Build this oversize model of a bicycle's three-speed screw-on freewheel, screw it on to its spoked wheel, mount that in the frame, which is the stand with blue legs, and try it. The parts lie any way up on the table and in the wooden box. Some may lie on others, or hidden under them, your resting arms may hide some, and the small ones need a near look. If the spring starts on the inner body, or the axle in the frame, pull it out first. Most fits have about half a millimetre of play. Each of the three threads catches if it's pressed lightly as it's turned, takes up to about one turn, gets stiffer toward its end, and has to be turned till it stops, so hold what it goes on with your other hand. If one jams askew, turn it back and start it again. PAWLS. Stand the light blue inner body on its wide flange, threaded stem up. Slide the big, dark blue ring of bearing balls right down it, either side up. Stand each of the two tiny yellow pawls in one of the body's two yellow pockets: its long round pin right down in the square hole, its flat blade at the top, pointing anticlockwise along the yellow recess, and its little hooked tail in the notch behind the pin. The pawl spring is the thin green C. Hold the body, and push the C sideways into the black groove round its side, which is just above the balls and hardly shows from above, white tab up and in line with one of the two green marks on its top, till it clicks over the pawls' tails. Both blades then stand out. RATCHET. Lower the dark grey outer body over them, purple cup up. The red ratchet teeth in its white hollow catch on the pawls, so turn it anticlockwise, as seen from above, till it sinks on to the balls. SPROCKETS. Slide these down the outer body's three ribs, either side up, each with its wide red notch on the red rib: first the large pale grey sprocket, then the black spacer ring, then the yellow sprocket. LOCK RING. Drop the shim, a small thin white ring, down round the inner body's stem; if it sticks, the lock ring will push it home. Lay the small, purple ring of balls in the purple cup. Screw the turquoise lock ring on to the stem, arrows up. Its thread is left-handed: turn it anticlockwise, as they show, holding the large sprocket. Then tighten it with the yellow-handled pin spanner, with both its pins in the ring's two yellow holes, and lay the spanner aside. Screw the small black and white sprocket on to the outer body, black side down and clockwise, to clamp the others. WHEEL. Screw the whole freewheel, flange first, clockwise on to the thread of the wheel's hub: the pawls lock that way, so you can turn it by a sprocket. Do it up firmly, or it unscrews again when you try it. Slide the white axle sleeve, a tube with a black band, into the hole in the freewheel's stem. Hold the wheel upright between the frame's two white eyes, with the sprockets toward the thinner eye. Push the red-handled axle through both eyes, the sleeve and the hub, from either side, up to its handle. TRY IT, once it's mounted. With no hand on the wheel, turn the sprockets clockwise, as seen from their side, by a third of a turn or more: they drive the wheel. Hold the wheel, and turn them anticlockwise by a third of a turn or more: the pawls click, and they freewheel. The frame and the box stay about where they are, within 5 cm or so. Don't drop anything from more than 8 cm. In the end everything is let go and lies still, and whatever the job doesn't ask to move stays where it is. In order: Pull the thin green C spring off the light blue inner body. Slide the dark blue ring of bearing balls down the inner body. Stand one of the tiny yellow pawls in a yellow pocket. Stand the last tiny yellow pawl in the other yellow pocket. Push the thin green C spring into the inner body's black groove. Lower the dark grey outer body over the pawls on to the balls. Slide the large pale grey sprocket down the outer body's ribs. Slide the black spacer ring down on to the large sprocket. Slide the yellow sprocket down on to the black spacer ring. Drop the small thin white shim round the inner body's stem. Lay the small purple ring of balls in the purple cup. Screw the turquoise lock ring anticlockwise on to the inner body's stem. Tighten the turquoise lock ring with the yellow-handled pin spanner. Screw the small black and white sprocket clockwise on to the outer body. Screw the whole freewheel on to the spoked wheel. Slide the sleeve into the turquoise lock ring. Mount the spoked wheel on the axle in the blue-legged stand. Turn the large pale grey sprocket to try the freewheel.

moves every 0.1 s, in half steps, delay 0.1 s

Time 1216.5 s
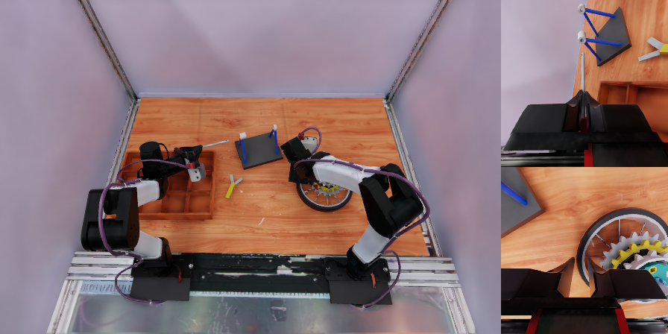C559 R542728373511584554599497484029 L456701389578521559515585450008

R499524496
R499520496
R499514496
R500512497
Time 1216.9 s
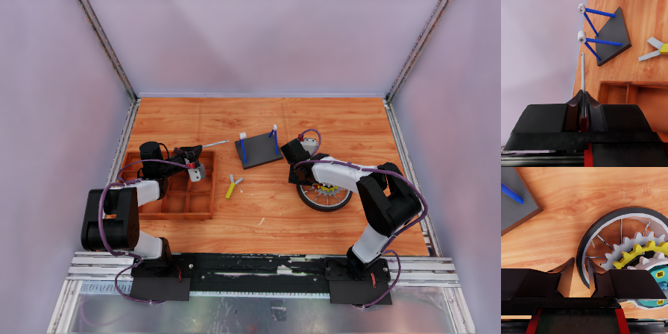C559 R542730373511584554599497484029 L456701389578521559515585450008

R499512496
R501512494
R501510494
R500500500
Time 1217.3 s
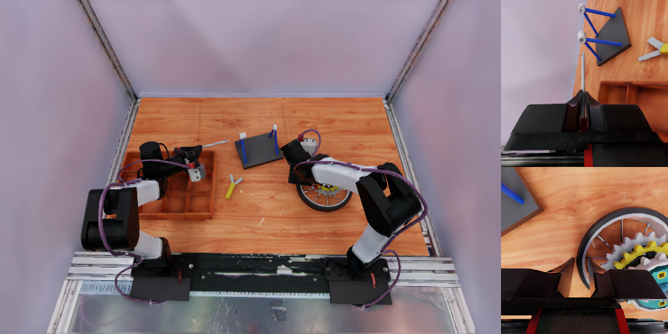C559 R542730373511583554599498484029 L456701389578521559515585450008

R500500500500500500500
R500498500
R499496498
hold
R499496498500500500470
R499496498500500500470
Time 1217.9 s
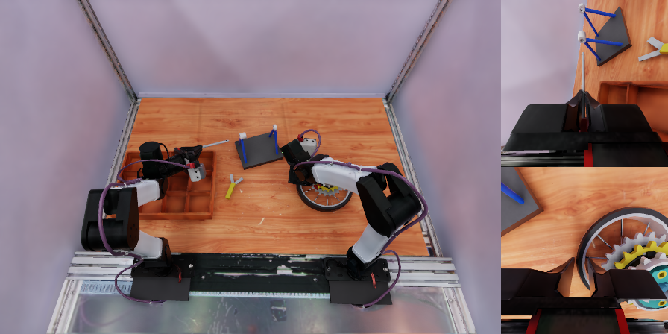C559 R542730373511583555599497484024 L456701389578521559515585450008

R499498498498500501480
R499498498500498500483
R499498498500498500483
R499498498500498500483
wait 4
R503472498502500516490
R508446497504498532490
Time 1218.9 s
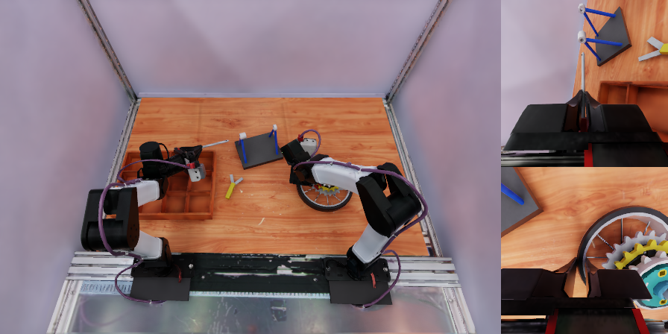C559 R542730373511583555599497484018 L456701389578521559515585450008

R515420496507498545490
R520400503510500553490
R522400503513500553490
R521404501512496551490
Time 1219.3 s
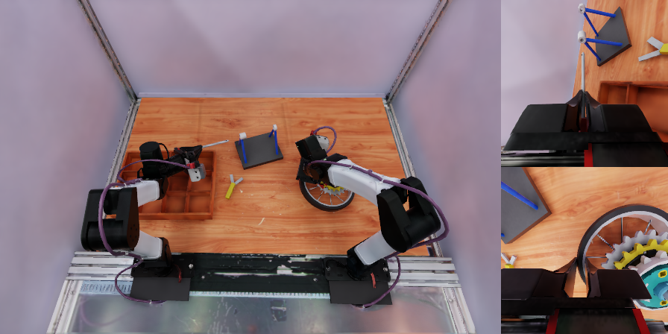C559 R544721372495583556597517482017 L456701389578521559515585450008

R523408500512494551490
R523404500513494550490
R524402502517492548490
R521400501518490547490
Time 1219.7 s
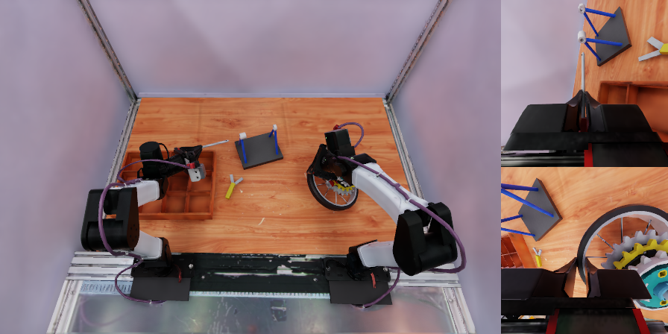C559 R550710371479579558589540478017 L456701389578521559515585450008

R521398501518488547490
R521394501520488545490
R502390506521484547490
R482380509525480549490
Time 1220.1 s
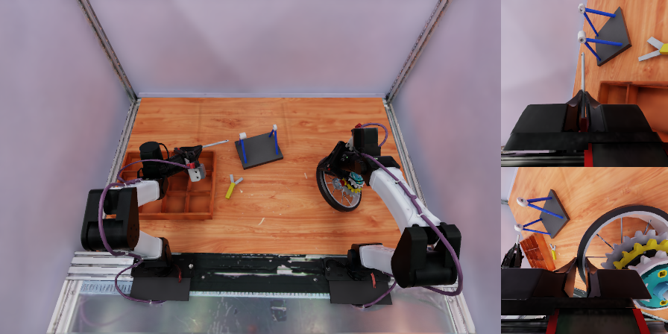C559 R557702369466573558578557475017 L456701389578521559515585450008

R442378517527474552490
R413380519527470555490
R419394519524474547490
R410394524524474547490
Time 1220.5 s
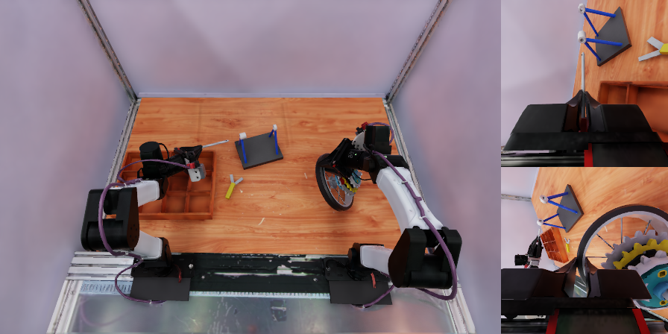C559 R553695368449565556567571478017 L456701389578521559515585450008

R405392528523474550490
R418400531524476545490
R411394528523474550490
R407390526523474553490
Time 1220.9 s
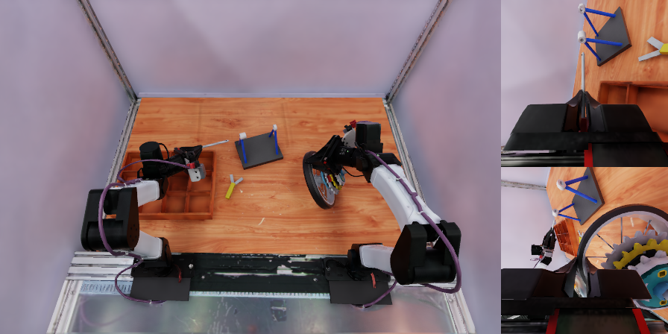C559 R542691368436557552556581482017 L456701389578521559515585450008

R418394525525476549490
R411390518525474552490
R410388514523472556490
R420398511521474550490
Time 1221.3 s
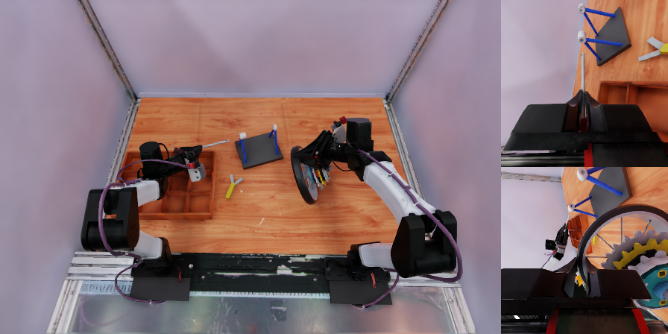C559 R532685371425545548543589485017 L456701389578521559515585450008

R418402505519472551490
R426406502518472549490
R428408498519472548490
R445416494520476540490
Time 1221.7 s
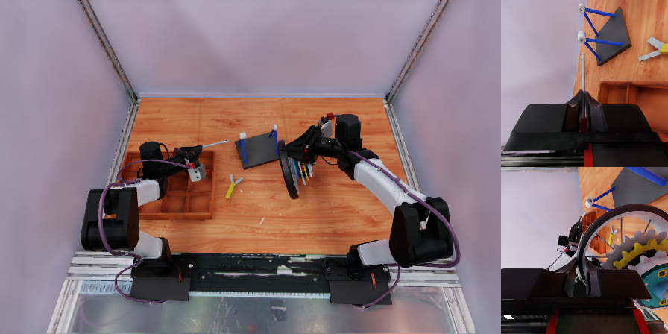C559 R521680373416532543529595487017 L456701389578521559515585450008

R454416493521478537490
R460418490521480534490
R460420490520480533490
R465426487520480530490
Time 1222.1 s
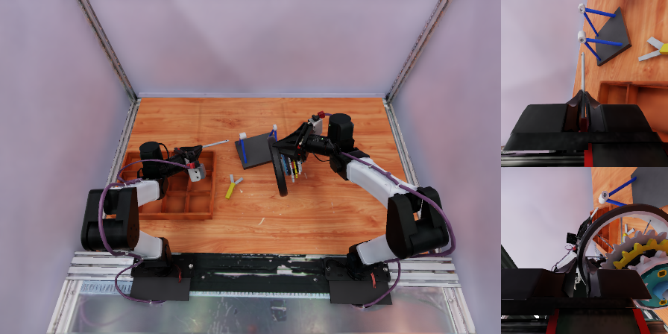C559 R515677374411522540518597487017 L456701389578521559515585450008

R471430485519480528490
R475430487519482525490
R475434487521482524490
R475434484520482523490
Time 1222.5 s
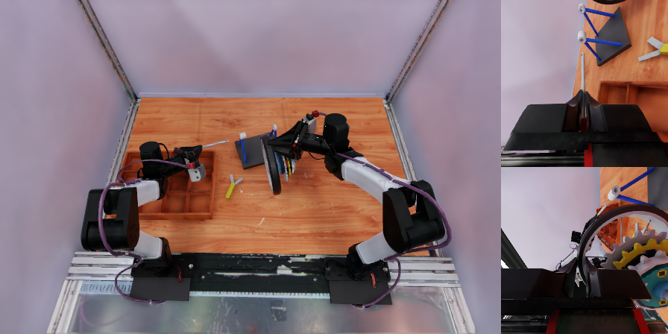C559 R511675374409516538512598487017 L456701389578521559515585450008

R478434484520482523490
R485434484521484521490
R489436486522486519490
R493438485522486516490
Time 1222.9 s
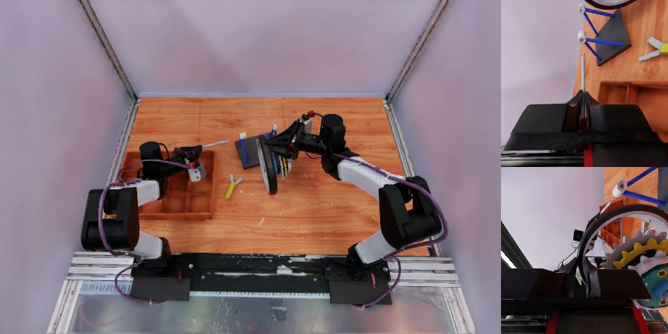C559 R509674374407513536509599487017 L456701389578521559515585450008

R493442485522488516490
R493444485521488514490
R495444486521488514490
R495448486521488511490
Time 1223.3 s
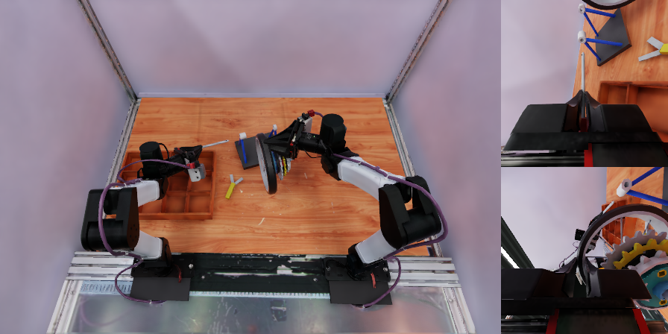C559 R509673374407511535507599488017 L456701389578521559515585450008

R495454491520492510490
R498460497519496508490
R498466501515498506490
R501474504514500505490
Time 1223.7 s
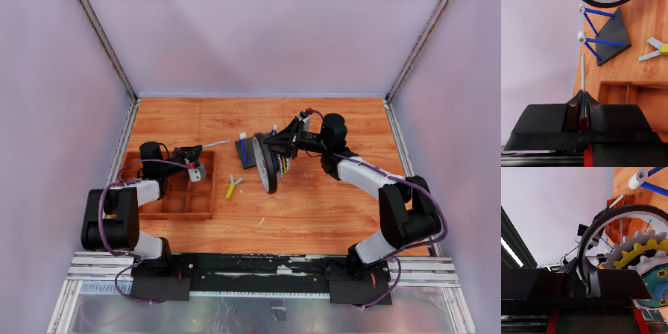C559 R508669372405506530504600492017 L456701389578521559515585450008

R500482507510502503490
R502492506
R502500506
R502504506
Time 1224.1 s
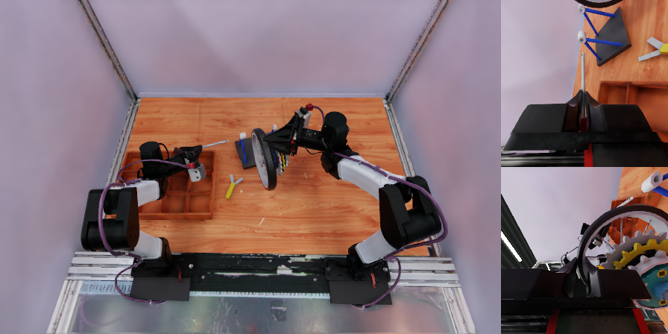C559 R508666372405502530502600497017 L456701389578521559515585450008

R502504506
R500508523497500500490
R498512540498498501490
R493516556
R491524560498496501490
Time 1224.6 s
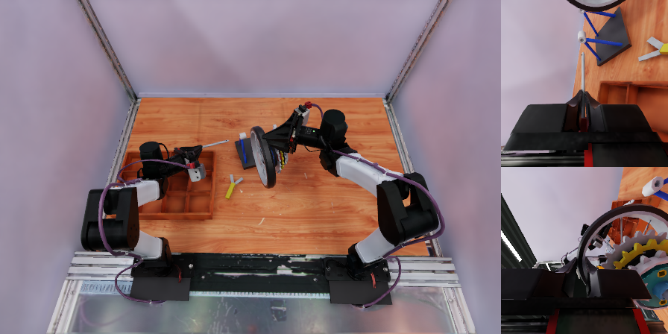C559 R507666375404502529501600498017 L456701389578521559515585450008

R492524562
R492522562
R492520562
R491522560
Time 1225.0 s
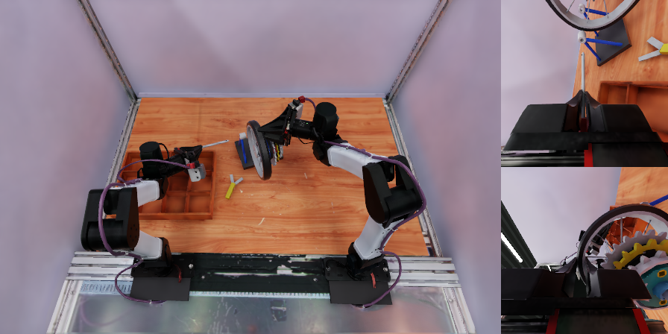C559 R504670384404502528501600497017 L456701389578521559515585450008

R496516541
R499516538
R500514536
R501512537
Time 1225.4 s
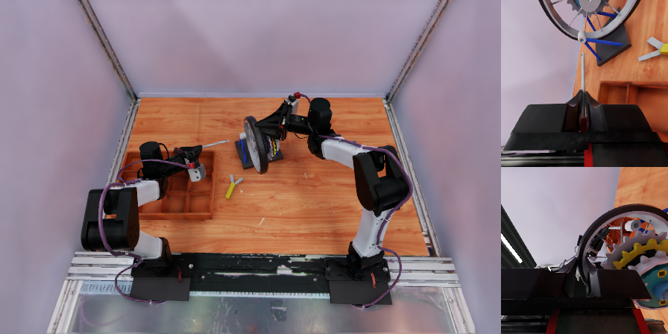C559 R501673391404502527501600497017 L456701389578521559515585450008

R501514537
R503516530
R504512525
R505510519
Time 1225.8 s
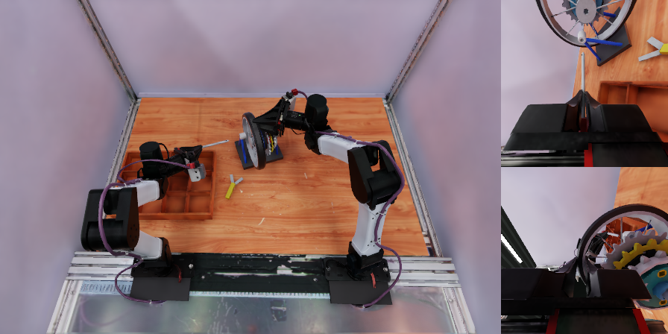C559 R500674396404501527501600498017 L456701389578521559515585450008

R506510518
R505510519
R504512522
R506512521
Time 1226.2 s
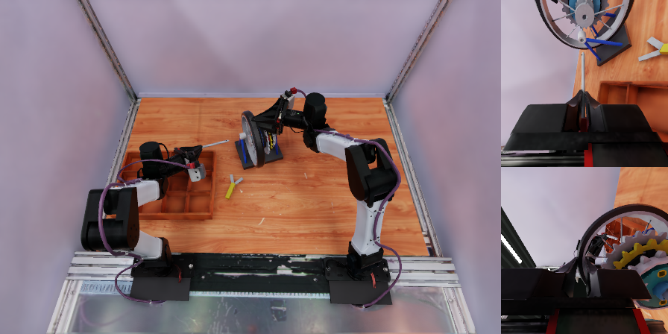C559 R499675398404501527501600498017 L456701389578521559515585450008

R507510515
R510508510
R510506507
R510506507
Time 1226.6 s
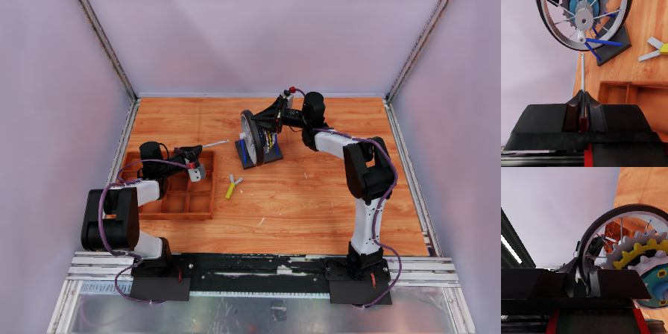C559 R499676400404501527501600498017 L456701389578521559515585450008

R509506505
R509506505
R509506505
R505506504
R503504500
hold
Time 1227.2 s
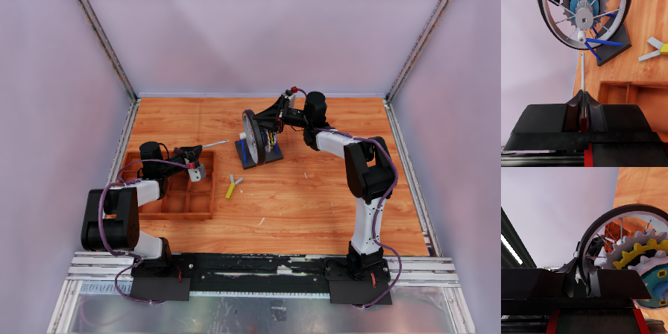C559 R500676401404501528501600498017 L456701389578521559515585450008

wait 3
R494502499
R490502500
R486502501
R485504504
R482504506
R480506507
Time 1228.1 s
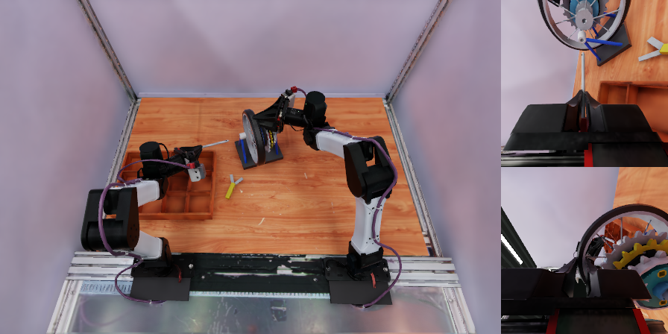C559 R500676401404501527501600498017 L456701389578521559515585450008

R480506510
R480508510
R481508512
R483510513
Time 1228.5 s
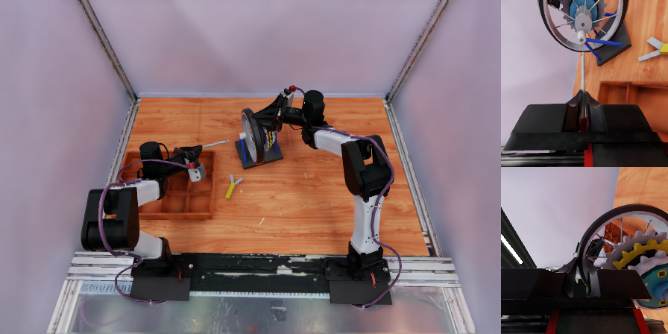C559 R499677403404501527500600498017 L456701389578521559515585450008

R483510513
R482508516
R483508518
R485508519
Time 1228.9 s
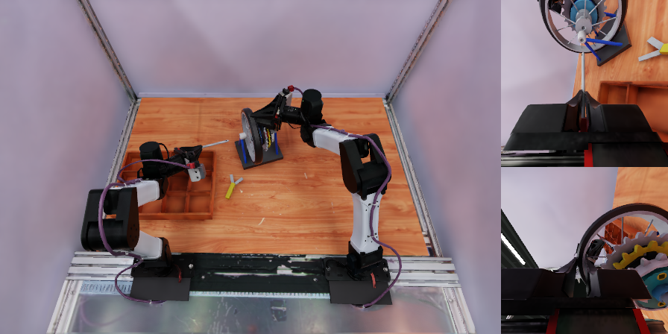C559 R498678405403502526500600495017 L456701389578521559515585450008

R487508515506504498490
R489506511506504498490
R489504509506504498490
R490504507506504498490
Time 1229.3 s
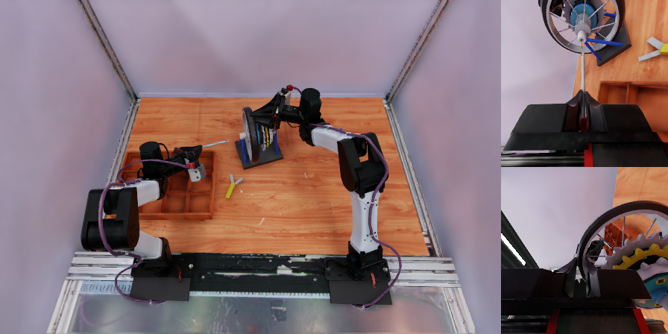C559 R497679406403502525500600494017 L456701389578521559515585450008

R490502507506504498490
R490502507506504498490
R492502506506504498490
R495500506506504498490
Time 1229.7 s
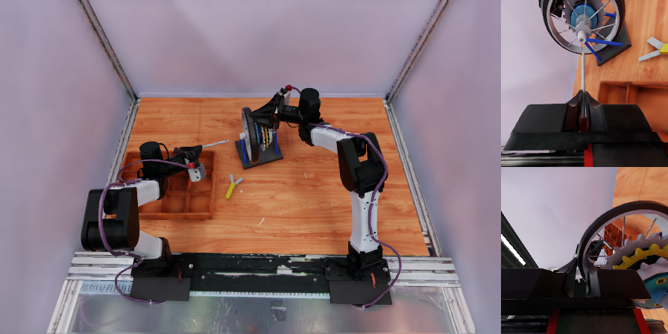C559 R497679406403502525501600495017 L456701389578521559515585450008

R498500504
R498500504
hold
R499498506500500500490
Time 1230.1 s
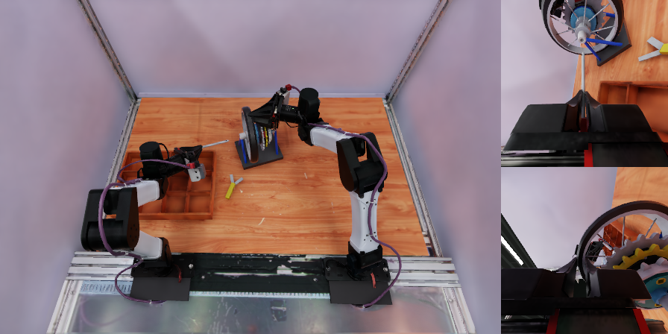C559 R496679406403502526501600496017 L456701389578521559515585450008

R499498506501498502490
R501498504501494502490
R501498504502492503490
R502498506501490504490
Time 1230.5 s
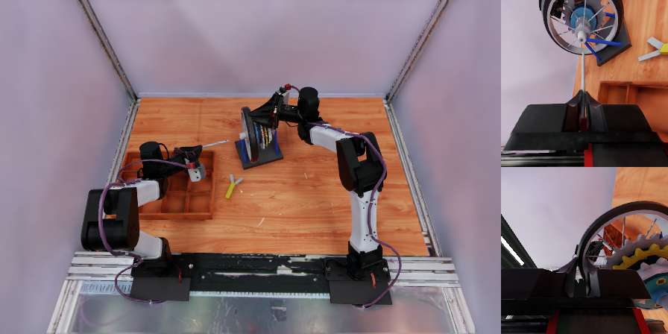C559 R496679407403503525501600495017 L456701389578521559515585450008

R505496504501488504490
R507496502498488504490
R510494500498486504490
R512494499498488504490
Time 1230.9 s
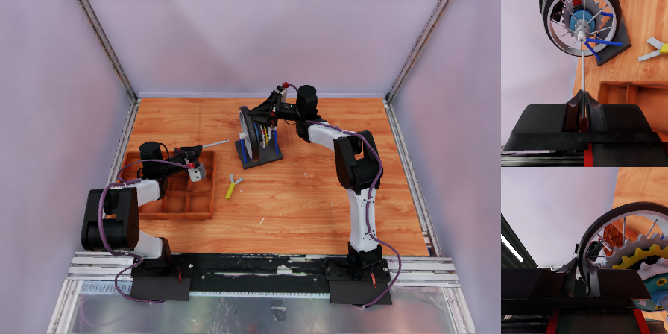C559 R495679408402502521501600497017 L456701389578521559515585450008

R512496496497490502490
R513496490495490504490
R511496489494490502490
R511496489494490502490
